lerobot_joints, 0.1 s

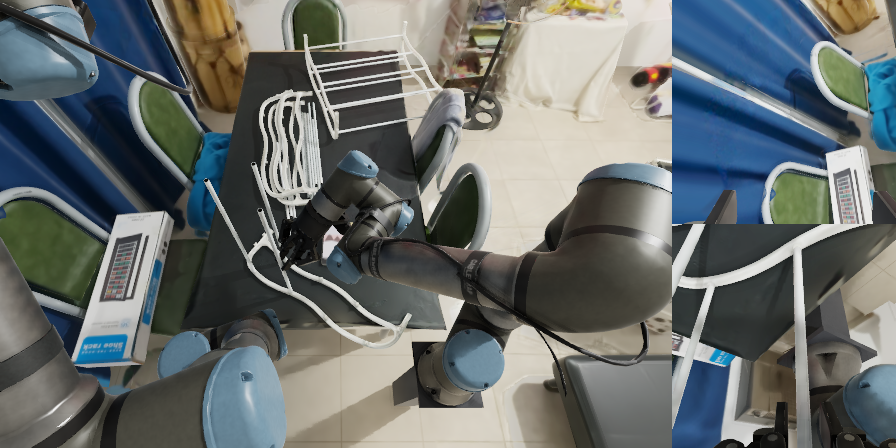R joints -34 -88 -127 -33 132 119, 226 113 222, -41 58 -71, -81 -58 -1, 24. L joints -69 -66 -68 -89 109 39, 349 386 742, 54 53 -65, 1 -78 -62, 88. Camera -117 -17 972, 52 0 -86, 0 -100 0
{"right_j1.pos": -33.6, "right_j2.pos": -88.5, "right_j3.pos": -126.9, "right_j4.pos": -32.9, "right_j5.pos": 131.8, "right_j6.pos": 119.1, "right_grip.pos": 28, "left_j1.pos": -69.2, "left_j2.pos": -66.1, "left_j3.pos": -68.5, "left_j4.pos": -89.1, "left_j5.pos": 109.3, "left_j6.pos": 39.2, "left_grip.pos": 100}

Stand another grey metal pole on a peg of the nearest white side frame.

{"right_j1.pos": -36.6, "right_j2.pos": -85.8, "right_j3.pos": -124.9, "right_j4.pos": -40.1, "right_j5.pos": 132.8, "right_j6.pos": 115.4, "right_grip.pos": 28, "left_j1.pos": -69.2, "left_j2.pos": -66.1, "left_j3.pos": -68.5, "left_j4.pos": -89.1, "left_j5.pos": 109.3, "left_j6.pos": 39.2, "left_grip.pos": 100}
